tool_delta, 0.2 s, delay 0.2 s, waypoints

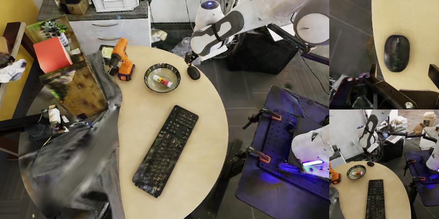R 173 815 699, 1 100 2, -89 2 -46, 85. Camera 915, 0 89 46, 100 0 0

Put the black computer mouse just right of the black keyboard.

R494501502498502500501
